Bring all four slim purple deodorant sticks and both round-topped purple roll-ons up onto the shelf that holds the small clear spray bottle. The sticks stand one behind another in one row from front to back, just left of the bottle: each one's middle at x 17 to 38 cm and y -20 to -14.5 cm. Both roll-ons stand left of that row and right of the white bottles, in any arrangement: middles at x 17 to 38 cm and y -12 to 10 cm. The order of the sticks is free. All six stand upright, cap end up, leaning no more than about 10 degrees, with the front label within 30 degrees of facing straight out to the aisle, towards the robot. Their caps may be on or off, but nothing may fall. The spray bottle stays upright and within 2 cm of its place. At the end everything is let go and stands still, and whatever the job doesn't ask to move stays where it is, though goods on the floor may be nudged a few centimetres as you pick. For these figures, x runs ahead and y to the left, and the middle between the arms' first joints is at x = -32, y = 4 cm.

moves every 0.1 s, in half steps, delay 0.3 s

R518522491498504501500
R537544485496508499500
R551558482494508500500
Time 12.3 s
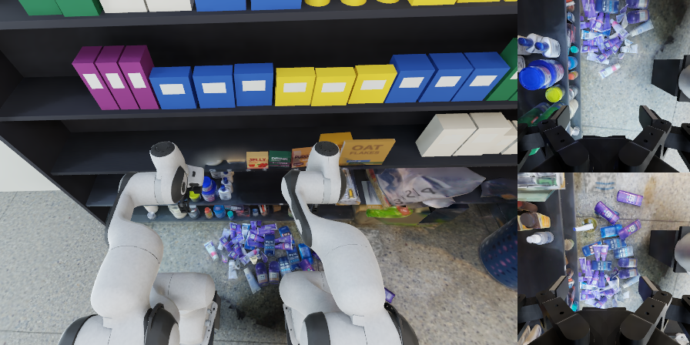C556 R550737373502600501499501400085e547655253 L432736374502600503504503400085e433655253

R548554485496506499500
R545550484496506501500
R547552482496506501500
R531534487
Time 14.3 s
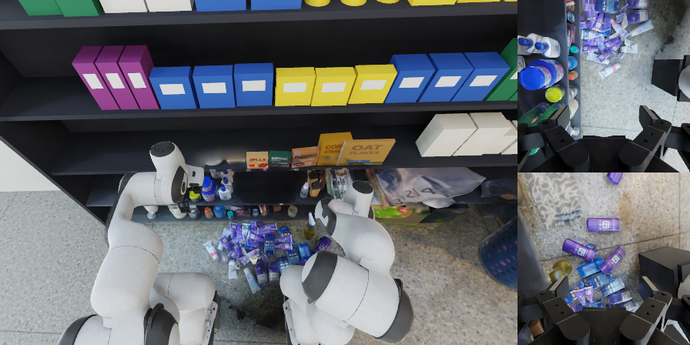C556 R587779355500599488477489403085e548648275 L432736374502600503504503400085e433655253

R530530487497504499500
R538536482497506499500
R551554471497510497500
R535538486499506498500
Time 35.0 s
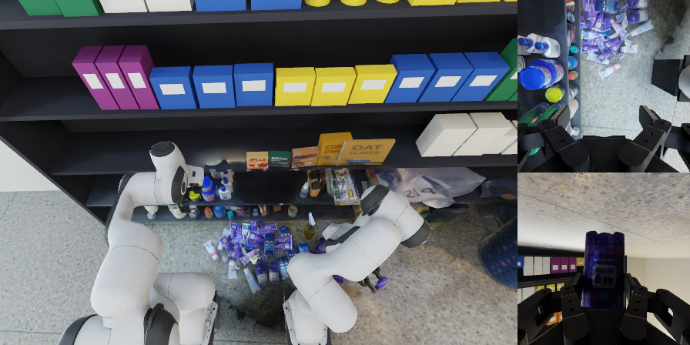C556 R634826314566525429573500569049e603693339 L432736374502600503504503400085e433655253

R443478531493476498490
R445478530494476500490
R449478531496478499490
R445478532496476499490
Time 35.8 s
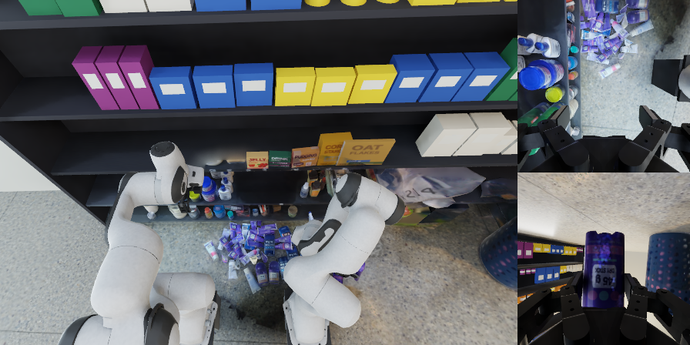C556 R612818328588519456544507590049e586690351 L432736374502600503504503400085e433655253

R450480532494478502490e446484515
R448480533495476504490
R447480531495474504490
R454482527495476504490
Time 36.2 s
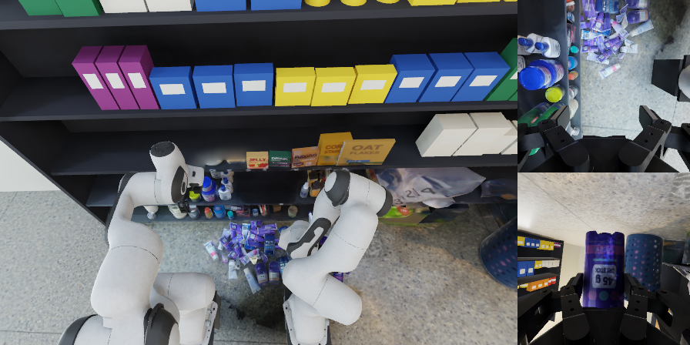C556 R601814335594519472526512596049e577688355 L432736374502600503504503400085e433655253

R452482532497476503490
R449482535496476506490
R452482534496476506490
R452482532498476505490
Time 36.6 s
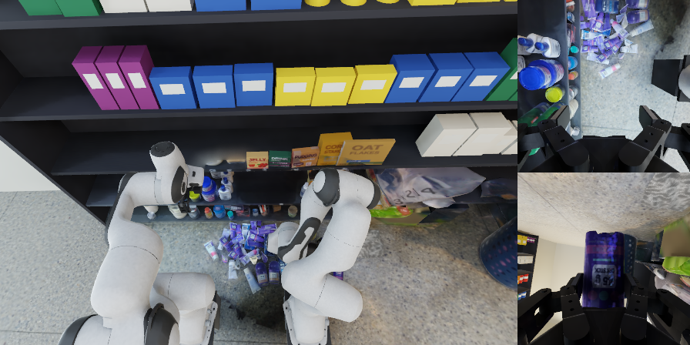C556 R590811341597522488508516598049e568684357 L432736374502600503504503400085e433655253

R452482534498474505490
R454484531498476505490e459472487
R454480531498476505490e457466481
R451482534498474505490
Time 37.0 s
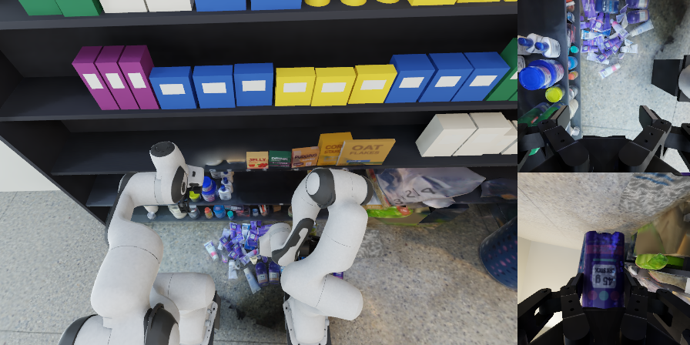C556 R580807349597525505490518598049e561680355 L432736374502600503504503400085e433655253

R454484533498476505490
R456486530498476507490
R453484536498474507490
R456482532500476506490
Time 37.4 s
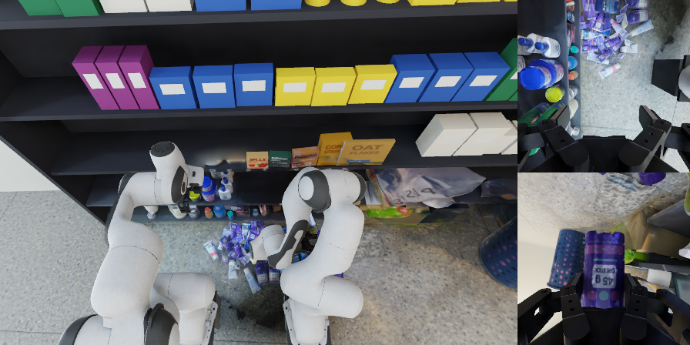C556 R570803357593529523471519594049e554674351 L432736374502600503504503400085e433655253

R458484532500478506490
R452486538500474506490
R459486534500476506490
R459484534500476506490e477468459
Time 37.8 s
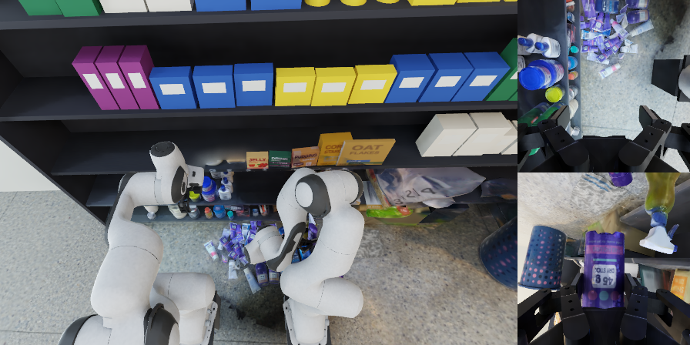C556 R560800364586533539454518587049e550668346 L432736374502600503504503400085e433655253

R456484539500472506490e478466455
R458484536501476504490
R461486533501478504490
R457488541502474506490
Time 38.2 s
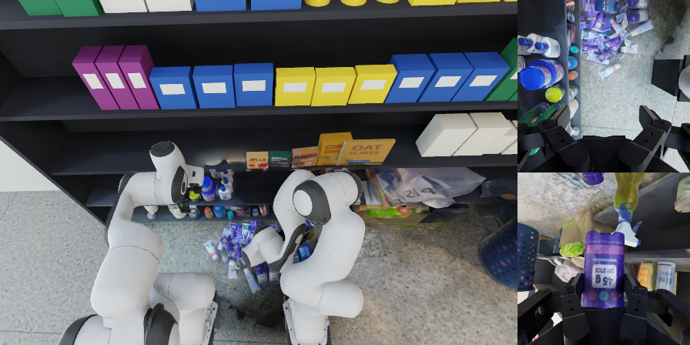C556 R551797372576536554438515577049e547663340 L432736374502600503504503400085e433655253

R463486539502476506490
R466486537502476506490
R458488544502472506490
R465488540504476505490
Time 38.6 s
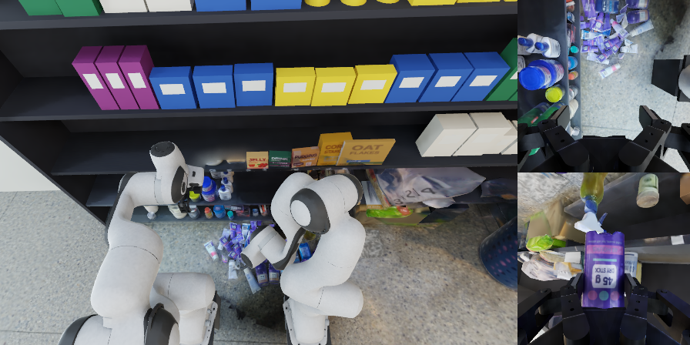C556 R542793380564537568424511565049e545658333 L432736374502600503504503400085e433655253

R472488540504476505490
R463488547504470505490e494490477
R475490543504478505490
R485492548503478503490
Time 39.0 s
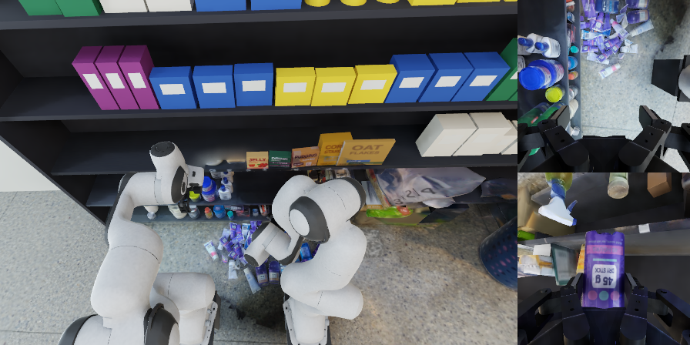C556 R534790389549537579414507550049e544655327 L432736374502600503504503400085e433655253

R479496556506470504490
R491498548503476503490
R508504548501490502490
R505508556499494503490
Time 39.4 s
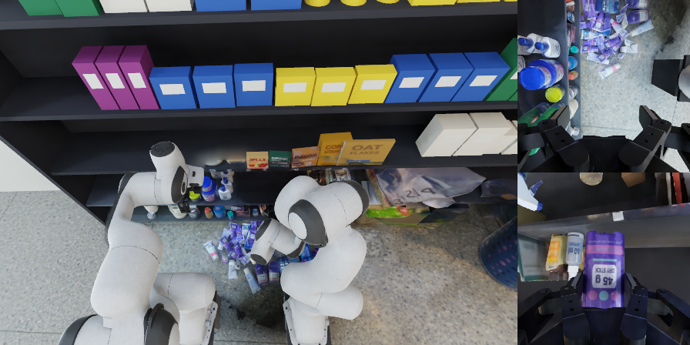C556 R528787398532534588406504533049e544653324 L432736374502600503504503400085e433655253

R509508562501494502490
R517514562
R512514559e516520533
R510510560e508518529
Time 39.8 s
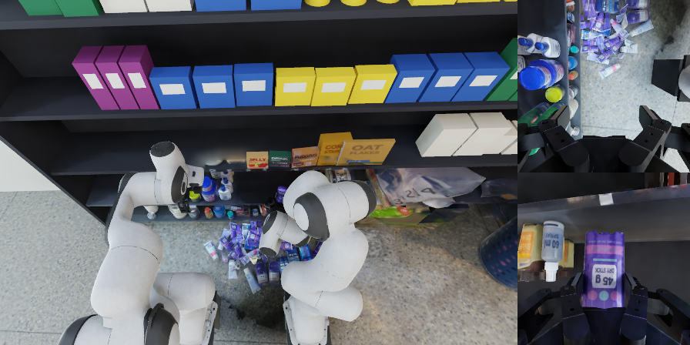C556 R529787410523533591403502524049e548655327 L432736374502600503504503400085e433655253

R511512562
R514512563
R515514560
R516514562
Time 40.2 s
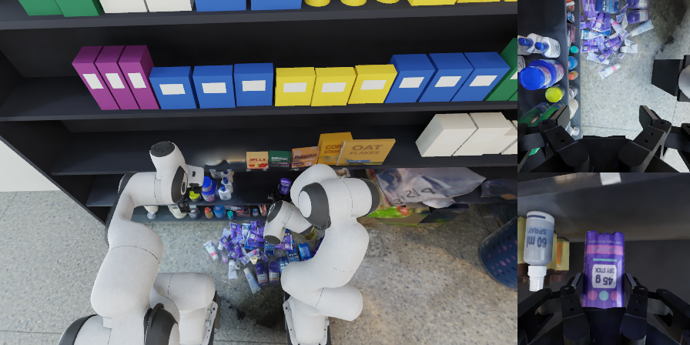C556 R532789422523533592403502523049e553659334 L432736374502600503504503400085e433655253

R510512560
R510512560
R512514551e500520523
R509512537e493514517
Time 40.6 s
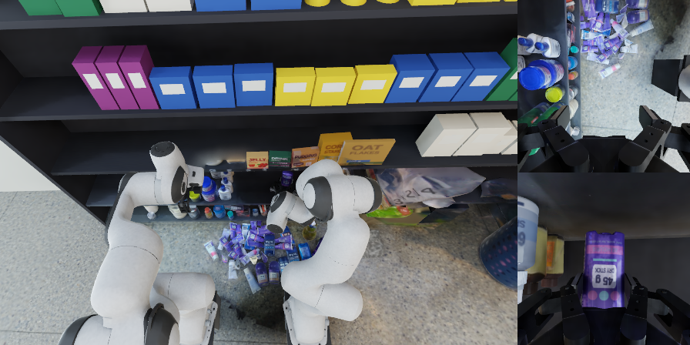C556 R535791434523533592403502524049e557663340 L432736374502600503504503400085e433655253

R502508531
R502508525
R507510521
R503506514
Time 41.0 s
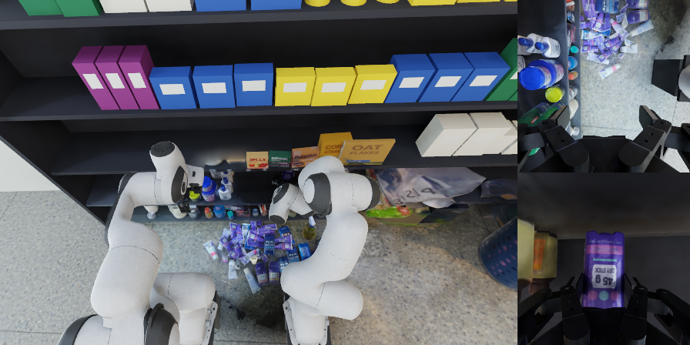C556 R538792444523533592403502523049e558667344 L432736374502600503504503400085e433655253

R500506511
R501510510
R503512514e489508510
R503512514e487508511
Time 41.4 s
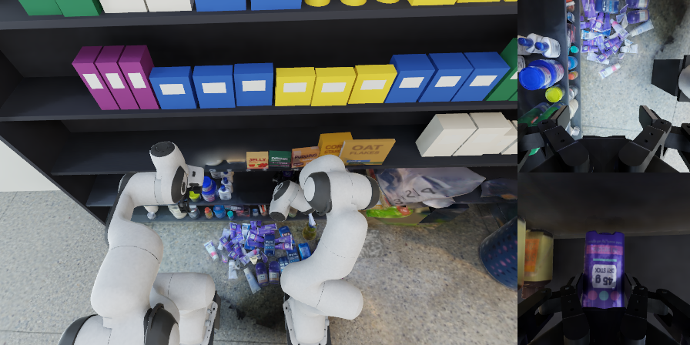C556 R539793448523533592403502523049e559669346 L432736374502600503504503400085e433655253

R498508511
R498506505
R502506499
hold
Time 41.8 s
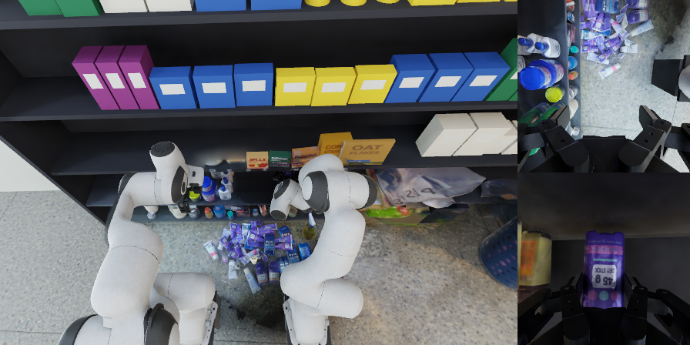C556 R539794450523533592403502523049e558670347 L432736374502600503504503400085e433655253

hold
hold
hold
R500504500
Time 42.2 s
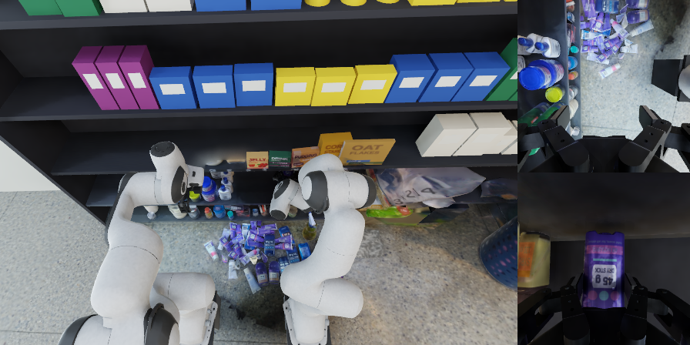C556 R539795450523533591403502523049e558671348 L432736374502600503504503400085e433655253

R500508500
R500512500
R501512502
R501510502
R501510502e487504507
R500510500e483504506
R498510501
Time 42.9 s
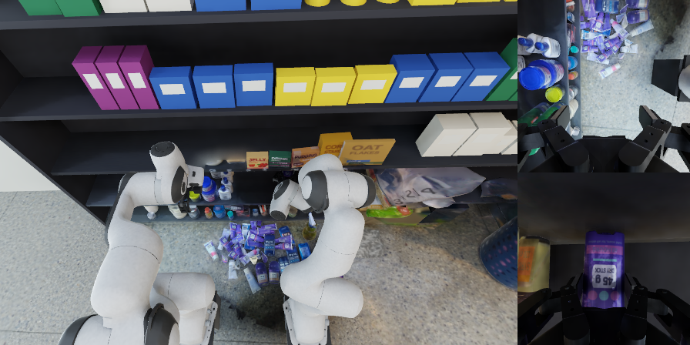C556 R539797450522534591403502523049e558671349 L432736374502600503504503400085e433655253

R500512500
R502516499
R500500500
R500500500500500500490
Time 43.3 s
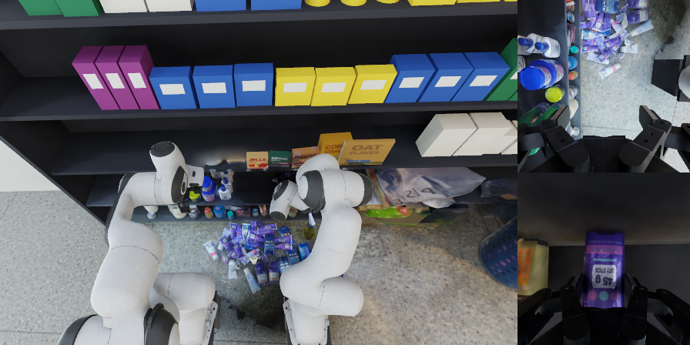C556 R539798451522533592403502523049e556672349 L432736374502600503504503400085e433655253

hold
hold
hold
hold
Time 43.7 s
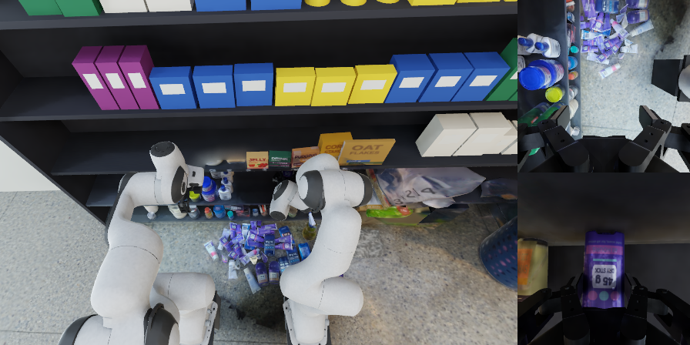C556 R539797451522533592403502523049e556672350 L432736374502600503504503400085e433655253

hold
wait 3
R500500500500500500519
R500500500500500500519
R500500500500500500519
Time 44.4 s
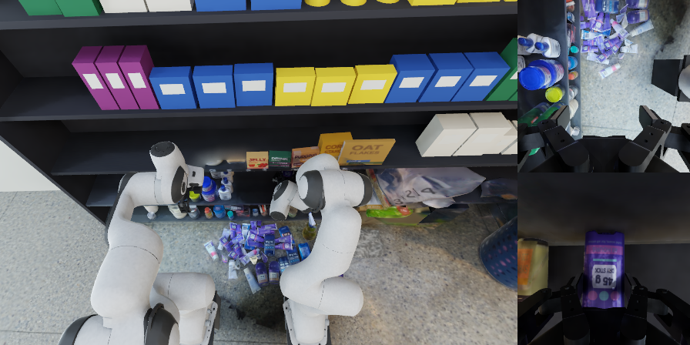C556 R539798451522533592403502523049e556672350 L432736374502600503504503400085e433655253

R500500500500500500513
R494496470500500500505
R486492443
R481488422e465464466
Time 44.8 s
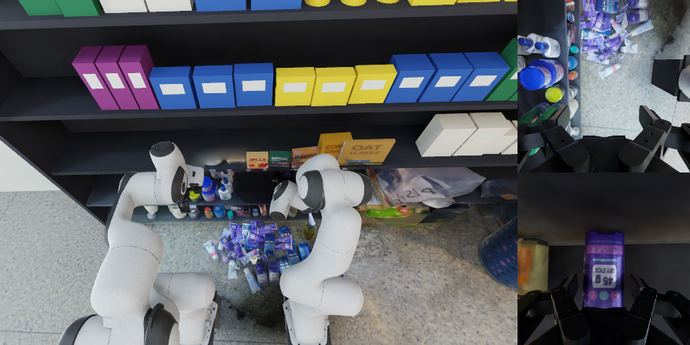C556 R539798451522533592403502523063e556672350 L432736374502600503504503400085e433655253

R482486426e460464465
R482488430
R492494458
R496494457
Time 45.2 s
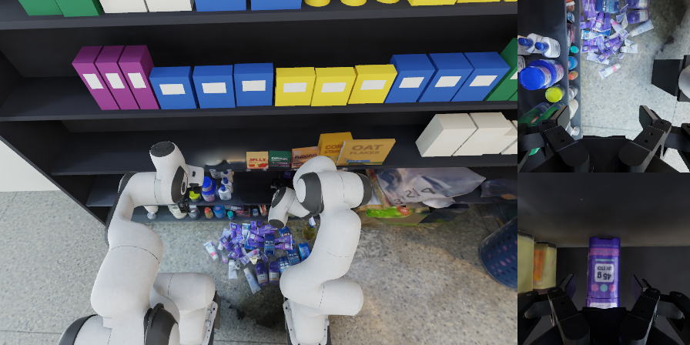C556 R536797440522533592403502523068e553668346 L432736374502600503504503400085e433655253

R488492449
R482488424
R488488449
R491492457
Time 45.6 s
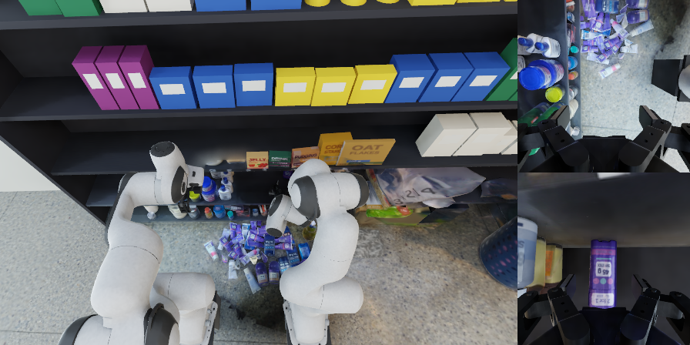C556 R534796430522533592403502523068e548664341 L432736374502600503504503400085e433655253

R490494448
R482490426
R487488452
R494498458493498498500e479484469
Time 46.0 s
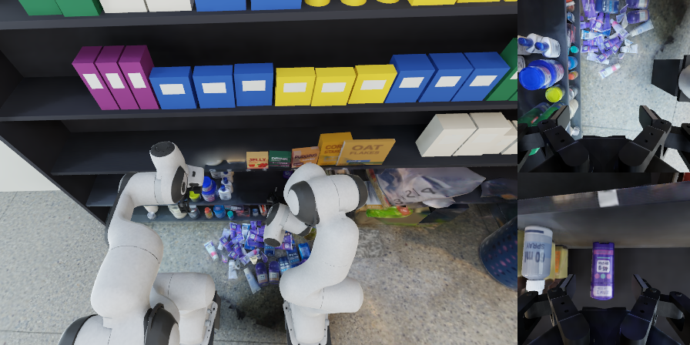C556 R531794418522533592403502523068e545660337 L432736374502600503504503400085e433655253

R496510446486496496500e482480462
R493506431484496497500
R498516435479494495500
R510536444470492494500
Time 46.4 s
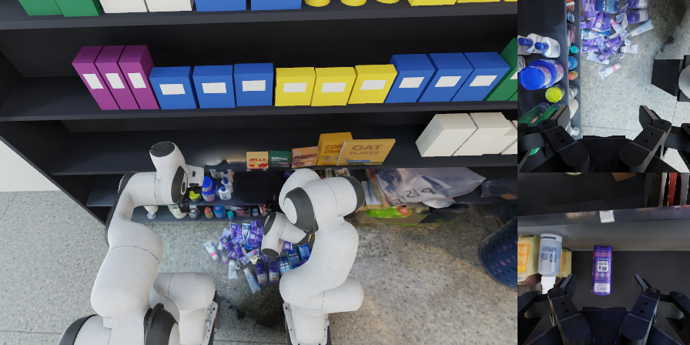C556 R529794407521536591402504521068e542657331 L432736374502600503504503400085e433655253

R513528466480494497500
R515528469480492497500
R515542459471490495500
R517532469478494497500
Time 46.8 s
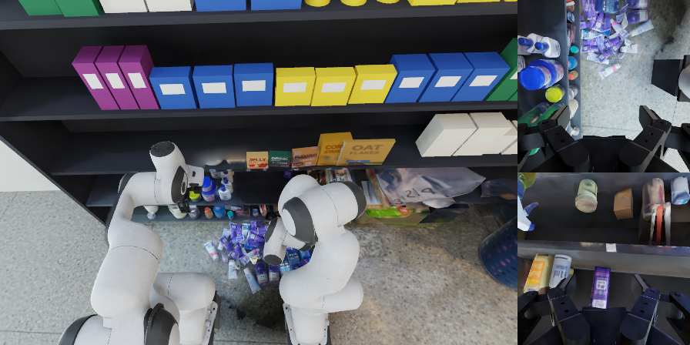C556 R529799394518549585402510515068e541654324 L432736374502600503504503400085e433655253

R520526478480496497500
R517540464471492495500
R529556456461492497500
R532552465463492498500
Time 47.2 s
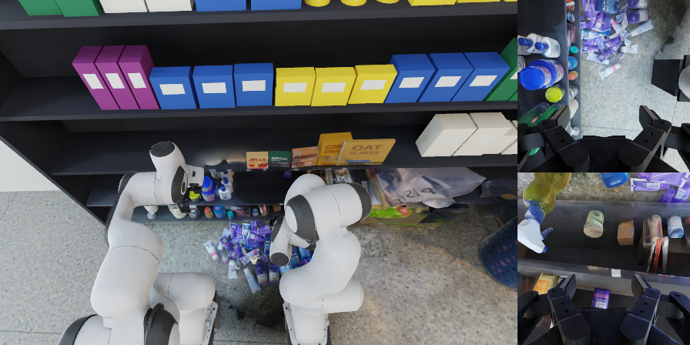C556 R532806387516562577401515508068e543654325 L432736374502600503504503400085e433655253

R527552463463492498500
R527548463464492500500
R529548462464492500500
R532548463462492501500
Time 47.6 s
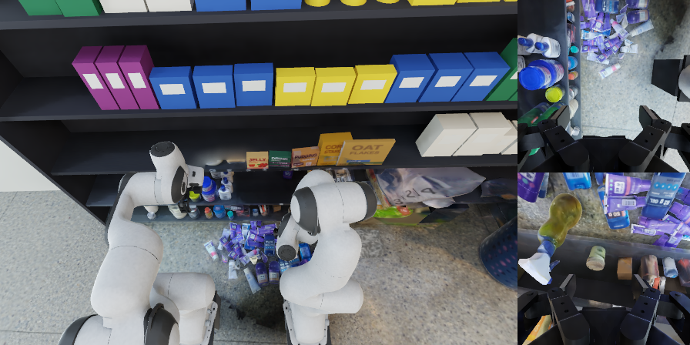C556 R537816378513579560402518498068e548656330 L432736374502600503504503400085e433655253

R531546462462490501500
R530546460464490500500
R532544459464490500500
R532544457464488500500
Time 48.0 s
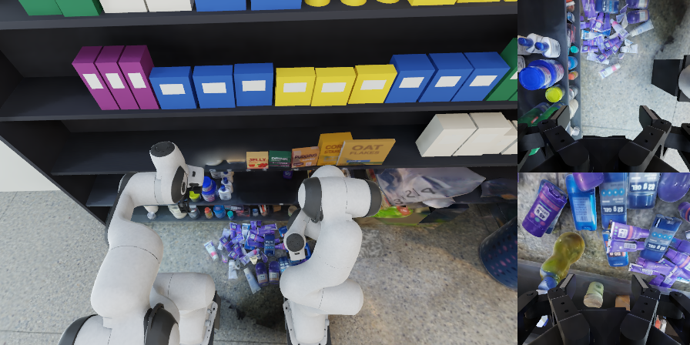C556 R543825370511591541402517489068e554661336 L432736374502600503504503400085e433655253

R532544459466486499500
R534544458467486497500e492550549
R535544454466484495500e474554552
R533542456466482495500
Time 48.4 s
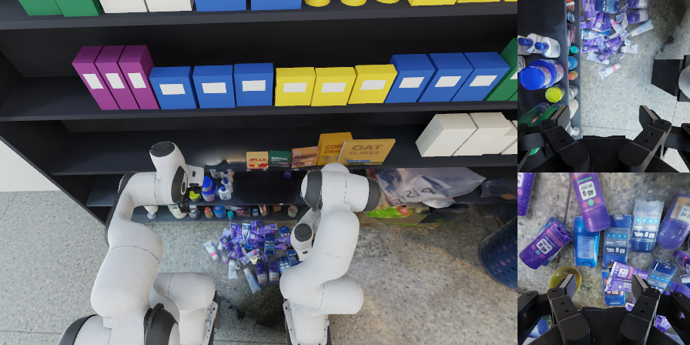C556 R550835360508599514404511475068e557670347 L432736374502600503504503400085e433655253

R520524478480490498500
R513522483484492497500
R519522476483488495500
R527528469479488495500
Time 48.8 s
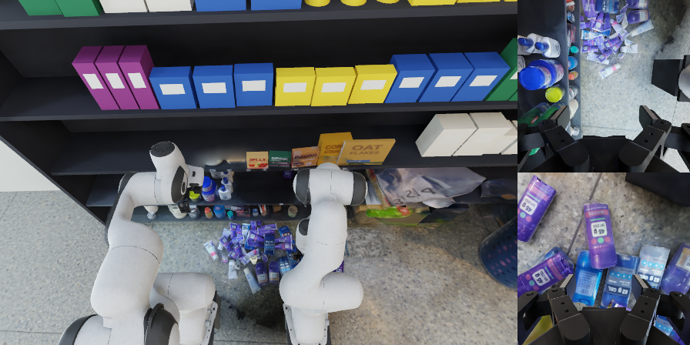C556 R557843350511599492408507462068e553681357 L432736374502600503504503400085e433655253

R507520491489494498500
R503512497493496498500
R511512490492494496500
R510518486490494497500
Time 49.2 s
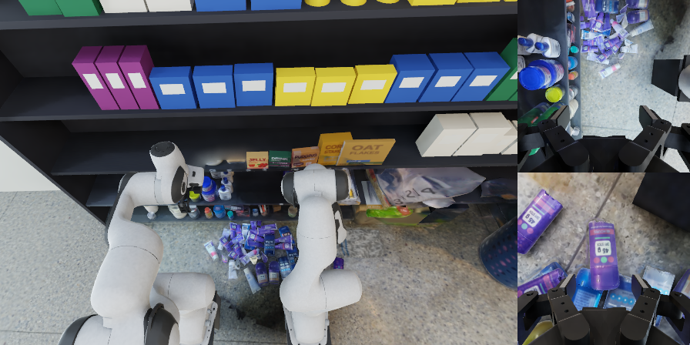C556 R561848345514597482411505454068e545689362 L432736374502600503504503400085e433655253

R502518495491496499500
R501510497493496498500
R507508495493496498500
R504510494495496498500
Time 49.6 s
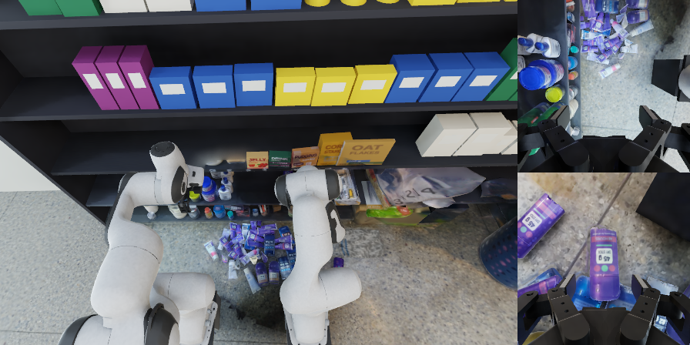C556 R563851343517596477413504450068e540695365 L432736374502600503504503400085e433655253

R502512495495498498500
R503508497
hold
R497500503
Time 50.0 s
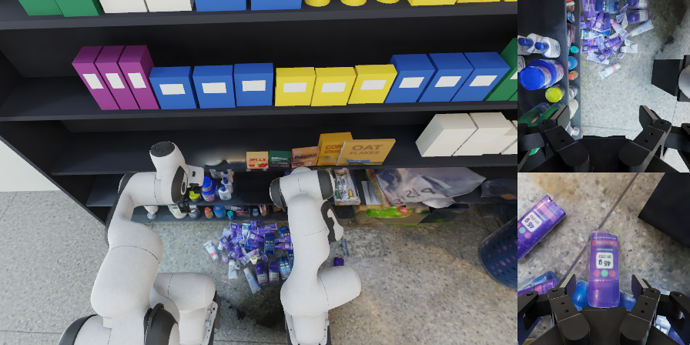C556 R564853342519595474415503447068e536699366 L432736374502600503504503400085e433655253

R499498503
R497498503
hold
hold
hold
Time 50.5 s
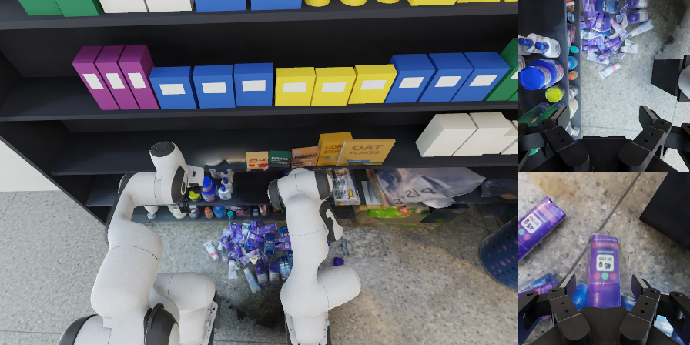C556 R564854341520594473415503447068e535701366 L432736374502600503504503400085e433655253

hold
R507524489513500506500
R512548479527502510500
R518556473527504510500
R521548480516504509500e652518491
R503544497506500504500
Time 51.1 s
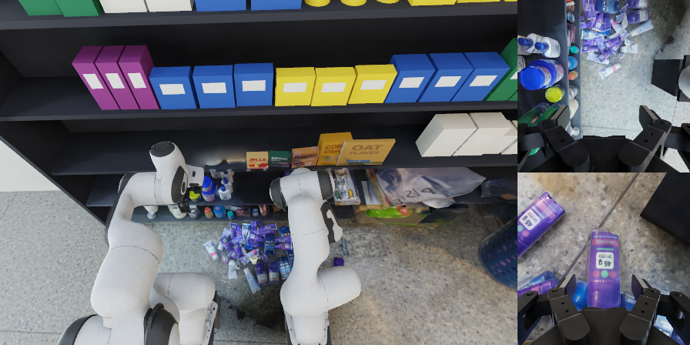C556 R564857341519596477415504447068e540700366 L432736374502600503504503400085e433655253

R487542505
R492524503501498497460
R501508502502500499460e510506499
R505498502503500501460e519494493
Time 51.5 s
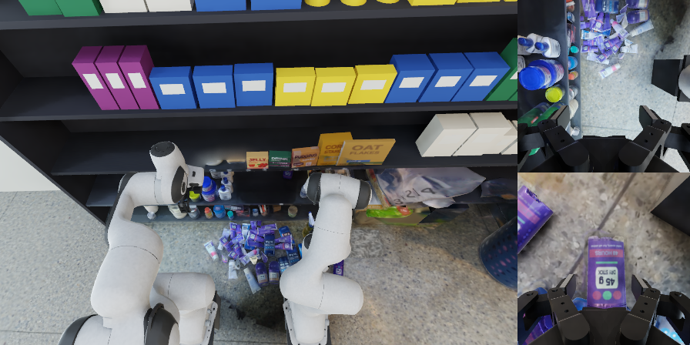C556 R567866337514598486414505449068e567702366 L432736374502600503504503400085e433655253

R502498499501500502460
R499500498500500500460
R496500501500500500460
R498500501500500500460
